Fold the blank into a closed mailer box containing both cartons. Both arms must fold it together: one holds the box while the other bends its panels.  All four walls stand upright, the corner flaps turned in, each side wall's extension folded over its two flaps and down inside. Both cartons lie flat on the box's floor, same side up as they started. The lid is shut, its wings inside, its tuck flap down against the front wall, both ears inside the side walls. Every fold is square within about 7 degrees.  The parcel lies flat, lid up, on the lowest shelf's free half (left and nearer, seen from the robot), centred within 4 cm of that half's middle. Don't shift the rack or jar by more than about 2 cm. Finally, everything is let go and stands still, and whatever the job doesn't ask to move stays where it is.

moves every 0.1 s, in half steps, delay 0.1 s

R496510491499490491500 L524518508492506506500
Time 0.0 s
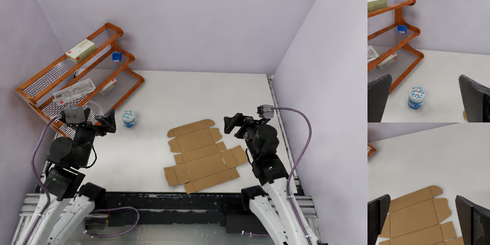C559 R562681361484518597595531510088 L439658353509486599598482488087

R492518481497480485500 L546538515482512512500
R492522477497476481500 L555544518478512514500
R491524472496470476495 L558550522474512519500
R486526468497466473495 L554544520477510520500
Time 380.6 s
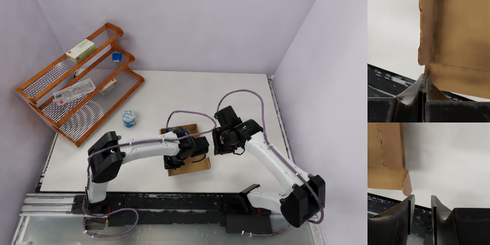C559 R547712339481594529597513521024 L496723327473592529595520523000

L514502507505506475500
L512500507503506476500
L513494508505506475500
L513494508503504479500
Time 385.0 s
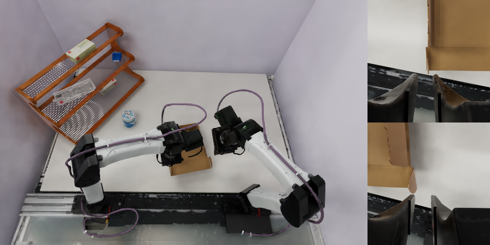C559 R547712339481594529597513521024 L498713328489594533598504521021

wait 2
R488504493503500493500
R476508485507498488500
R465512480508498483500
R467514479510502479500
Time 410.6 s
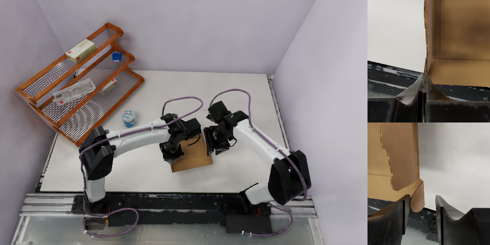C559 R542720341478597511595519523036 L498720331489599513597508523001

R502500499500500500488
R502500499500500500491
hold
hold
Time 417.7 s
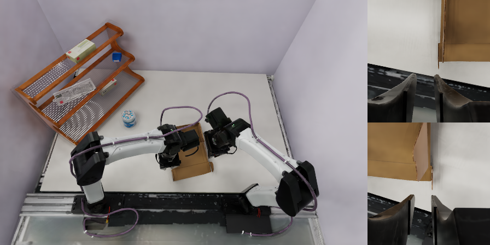C559 R542719337480595523595512529024 L495722324490597524598505520024

R510526493526516488505 L521504506541490485506
R511526498524518489505 L517506508537490487506
R510526493526516488500 L508508502537492490500
R507520493521512491500 L509502499529494490500
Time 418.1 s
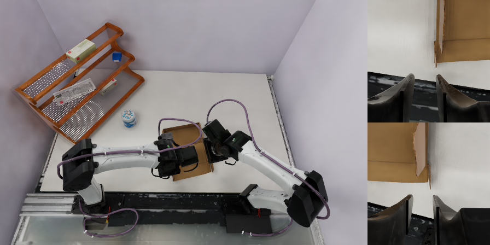C559 R542720334486592536596503529029 L496724321495591540598497520029

R508520497521514491500 L512496507522492490500
R511522495522514490500 L510496515514492493500
R511524491524514489500 L506496516511492495500
R511522491524514489500 L503498512508494497500
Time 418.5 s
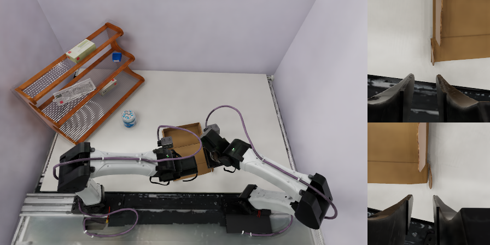C559 R541721332489588545596497529029 L498724320498588548598491519029

R513520501519516492500 L502500511506496498500
R513518506511514495500 L501500509504496499500
R514518510507514496500 L500500507
R512516507505510497500 L501500504
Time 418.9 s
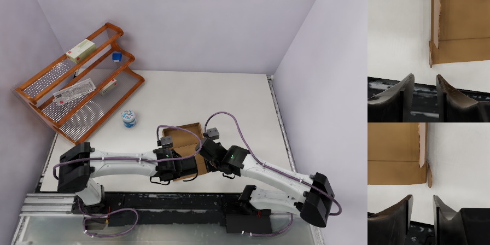C559 R542721330492585552596493527029 L498723321498587550597490521029

R511518505503510498500
R511518505503508498500
R509516503502508496500
R504508502
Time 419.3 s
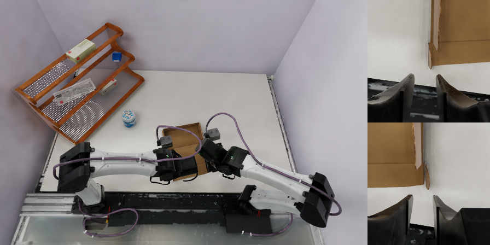C559 R543723331494584553597492525029 L498723321498586550597490521029

R499504503
hold
hold
hold
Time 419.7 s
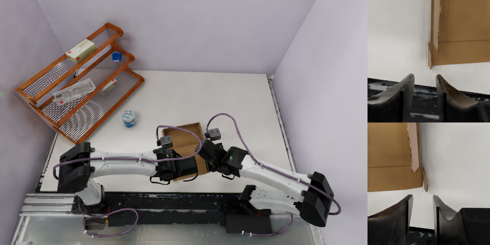C559 R543723332496584554597491522029 L498723321498586550597490521029

hold
hold
hold
hold
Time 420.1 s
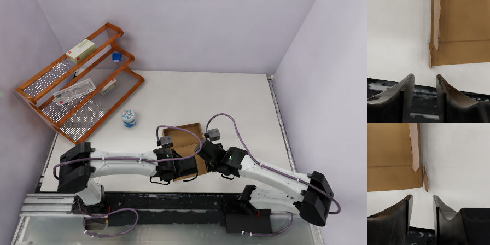C559 R543723331496584554597491522029 L498723321498586550597490521029

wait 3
L479478502
L457458504
L444446506
R501510502 L428434514503504501500
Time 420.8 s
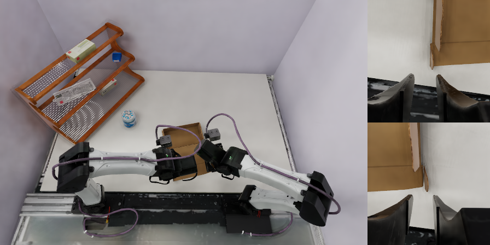C559 R543723331496584554597491522029 L496721322498586551597489522029

R502520506 L420438517505508504500
R499526510503500501500 L417450519504510509500
R496526512 L413456529509516513510
R491522516505500504500 L412460537512520518510
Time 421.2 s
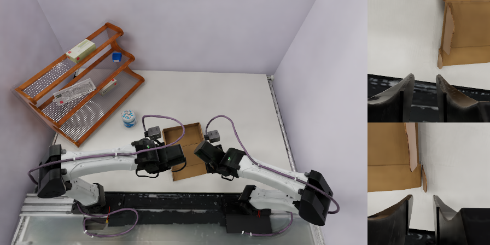C559 R544727331497585553597489522029 L488710325501585553597485522031

R492522520506500506500 L411462542516524521508
R492514520507500503500 L432474531514522517500
R493514519507500503500 L433474533515524519508
R493514522507500503500 L433474537515526519508
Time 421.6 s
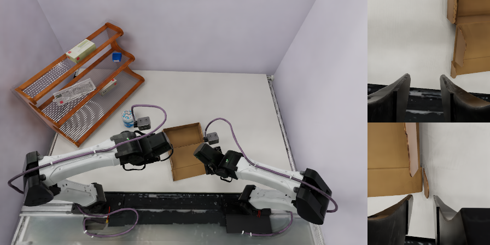C559 R543731331496584554597490523029 L478703331502581558598488514041

R496520522507502503500 L427466549517526518506
R497514521507502503500 L443472540516522513500
R496504519507502503500 L450470540518526512508
R498496518507502503500 L454470543518528512508
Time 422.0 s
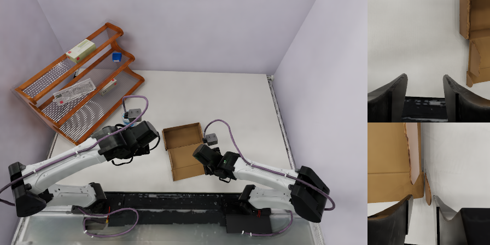C559 R543735332496584554597490523029 L468697338501577563600493507048

R498494516507502503500 L444466554519528514506
R502494513 L461470543516526509500
R503496512 L470470542514530507507
R502496511 L473470547515532504507
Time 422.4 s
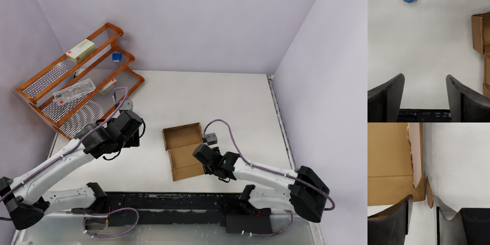C559 R542734333495583556597491522029 L458691345500572569600499500055

R503496508 L464464558517532503505
R501498504 L478468546516530499500
R501498502500500500492 L486464548517532496500
R500498500500500500492 L489460553518534495500
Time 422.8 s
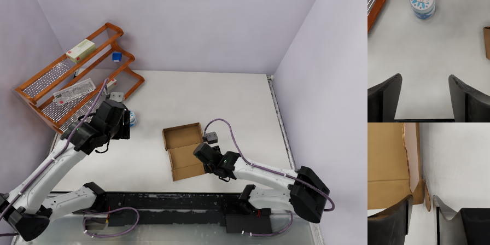C559 R542734334496582557597490522028 L449687352501569572600503495061

R499498498500500500493 L477452566521530491500
L487452557521528491500
R499498498500500500489 L496442563525532491506
R499498498500500500490 L498438569528534491506
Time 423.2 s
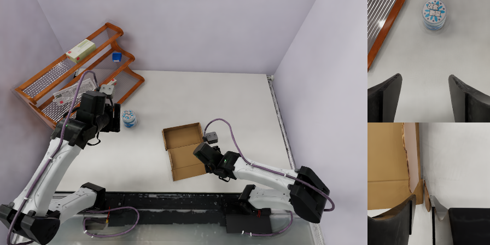C559 R542734335496582557597490522019 L440684358504567574600503492062

R499498498500500500493 L488434580529534490505
L489440567528528491500
R499498498498500501490 L495436568529532490500
R499498498498500501490 L496434570531534492500
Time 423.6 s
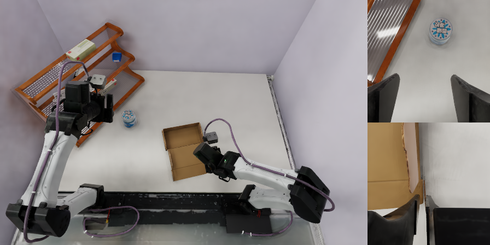C559 R542734335496582557597490521008 L434680367510563577599501486067

R500500500498500501495 L484426580532532491500
L488434568532528493500
L492434568532530493507
L492432568534532494507
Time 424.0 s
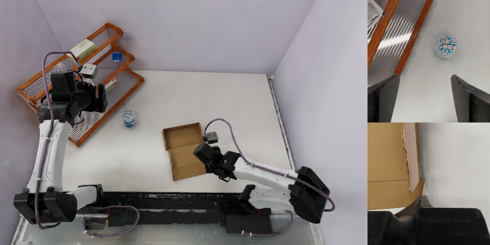C559 R542734335496582557597490521000 L428675375516558580598499481068

L479426581536530493505
L488436565533528495500
L493438565533528495500
L491434566534530497500
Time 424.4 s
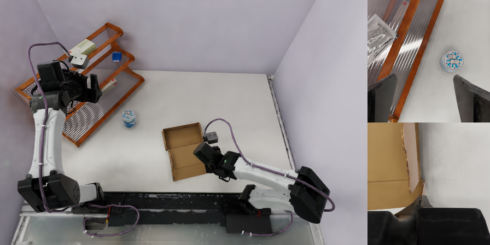C559 R542734335496582557597490521001 L422671384522553582597497476073

L481428577536528496500
R499500498500498500514 L474430584534528497500
R499500498500498500514 L476434583529528497500
R499500498500498500513 L483436576528528498500
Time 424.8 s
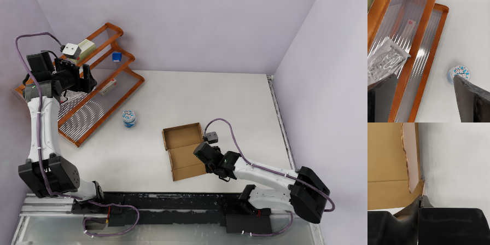C559 R542734335495582557597491521007 L416666395527546584596496471073

R499500498500500500515 L481438577528526498500
R500500500500500500514 L482444574525526498500
R500500500500500500510 L485448568522524497500
L483454569522524497500
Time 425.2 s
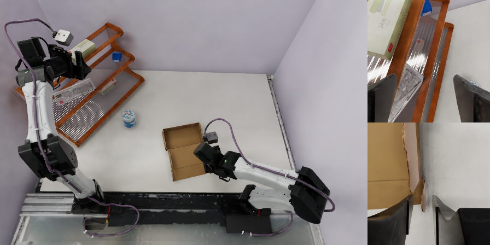C559 R542734334495582557597491522027 L409661408532540586594497466073

L487460559519524497500
L489462555518524495500
L499468534515520497500
L503472527512520497500
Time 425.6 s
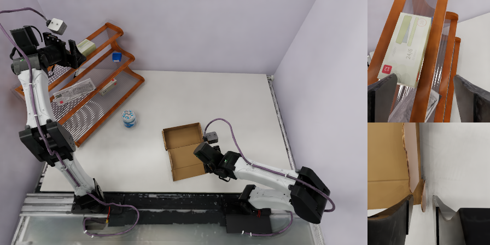C559 R542734334495582557597491522028 L404658419536535586593498462073

L506472520512518497500
L504466524515518497500
L503476522513518498500
L504480517511516498500
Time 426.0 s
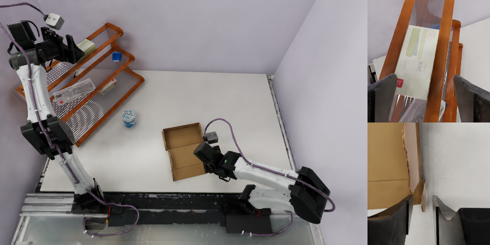C559 R542734334495582557597491522028 L402656423538533586592498460073

L504480514511516498500
L507480510511516498500
L507478510511516498500
L507478510511516498500
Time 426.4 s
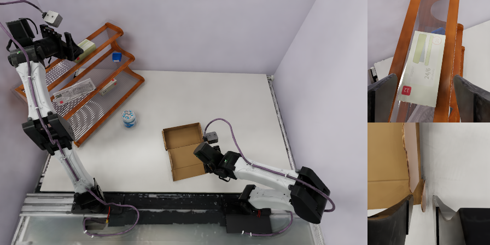C559 R542734334495582557597491522028 L400656426540532586591498459073

L509480506509516499500
L511484502509514499500
L514484496509514499500
L514484496509514499500
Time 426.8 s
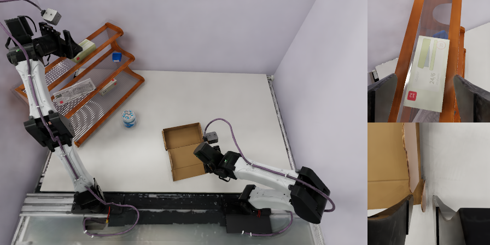C559 R542734334495582557597491522028 L399655428540531586591498458073

L514484496509514499500
L514484496509514499500
L511484495509512499500
L509486496507510500500
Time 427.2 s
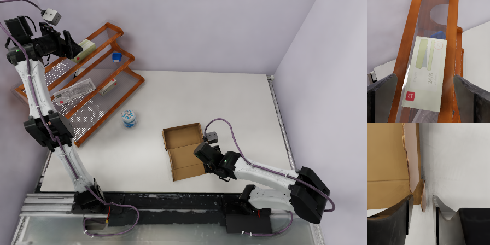C559 R542734334495582557597491522028 L400655428543530585590498456073

L506488498506506501500
L503492501
L501492502
L499494503
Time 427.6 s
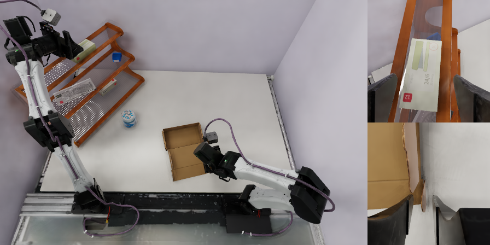C559 R542734334495582557597491522028 L401654427546529584588498452073

L499494503
L499496503
hold
hold
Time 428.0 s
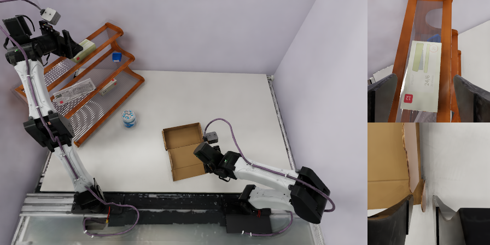C559 R542734334495582557597491522028 L401653427546528584588499452073

L498504501
L498504501
L498506501
L499506503
L499506503
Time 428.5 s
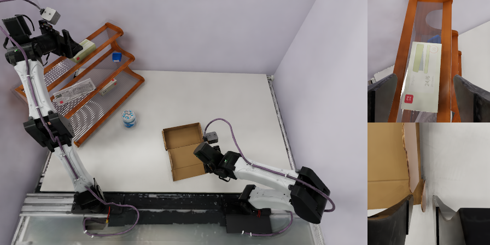C559 R542734334495582557597491522028 L401652427546527584588500452073

L498506501
L500506500
hold
hold
R500500500500500500523 L503514508499500498500
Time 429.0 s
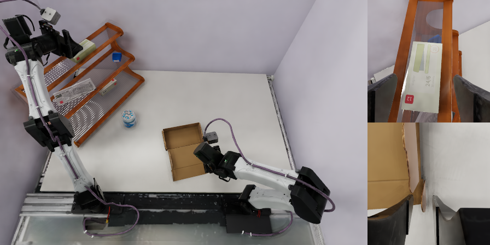C559 R542734334495582557597491522028 L401653428546527584588500452073

R500500500500500500523 L503524515499504498500
R500500500498498504516 L505534523
R501500502497496509500 L503534527500506500500
R501500502498496508500 L505530523500506500500
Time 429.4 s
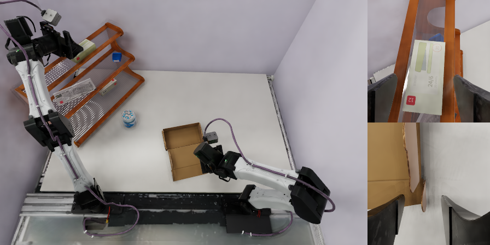C559 R542734334494582556597492522050 L400655429546528584588499452073

R503504501498496511500 L507522517
R502508499496492512500 L508508509
R501510502496492515500 L509504503506506501500
R497506502496492515500 L508510502506504501500
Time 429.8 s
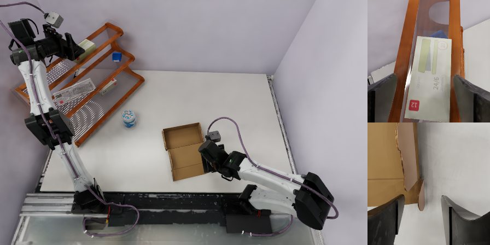C559 R544733335490583555597497523050 L400659431546529584588497452073

R491506501496492515500 L510516501506504501500
R490508499498492511500 L511496495507504503500
R493508500497494509500 L512478489509504503500
R494506502499494510500 L512484489507504503500
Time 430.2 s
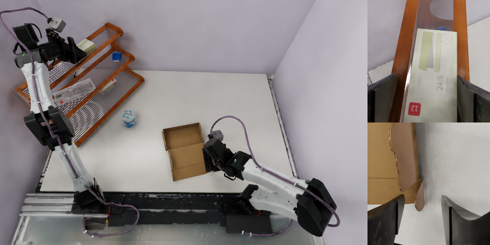C559 R544733335484583553597503525050 L400665433547530583588497452073

R495504503498494511500 L512490489507504503500
R495506503499494513500 L512494489506504501500
R494506502499496510500 L512494489
R493506500500496507500 L512494489
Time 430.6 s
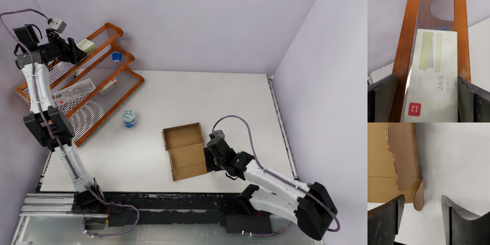C559 R544733335480583552596507526050 L400665433547529584587499452073

R491506501 L513492487
R492504503 L513492487
R493506504 L513492487
R495504503 L513492487
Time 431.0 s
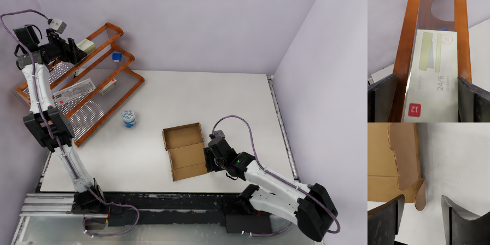C559 R544733335477583551596509527050 L400665433547528584587500451073

R497504502 L513492487
L512492489
L509492492
L508494494
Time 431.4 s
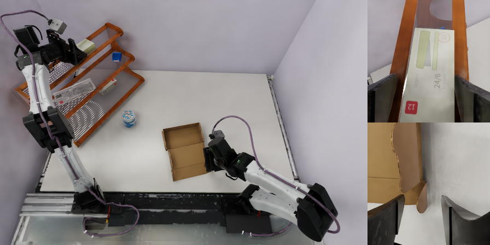C559 R543734335476582552596510528050 L400665432547528584587499451073

L507492496
L505494497
L502494499
L500494500
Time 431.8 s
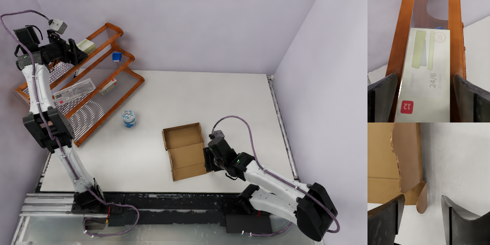C559 R543734335476582552596510528050 L401665431548528583587498450073

L498496501
L498496501
L498496501
L498496501
L498496501
L498496501
L498496501
L498496501
L498496501
R502500499499500498488 L498496501501500502495
R502500499499500498488 L498496501501500502495
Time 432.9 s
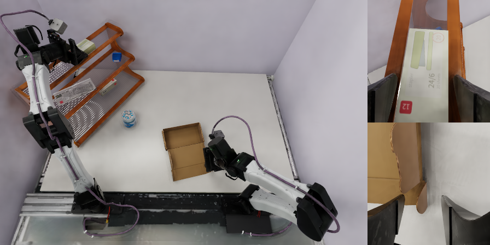C559 R543734335476582552596510528049 L401665431548528583587498450073

R502500499499500498491
L498496501
hold
hold
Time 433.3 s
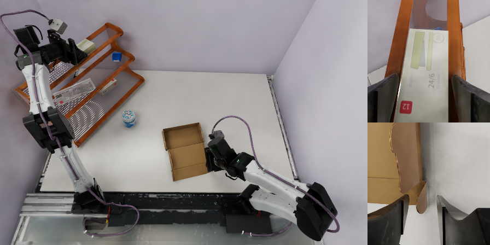C559 R543734335476582551596510528039 L401665431548528583587499450069

R500498500500500500487 L498502501500500500491
R501498502500500500487 L498506501500500500491
R499498503500500500490 L498508501499500498494
L498508501
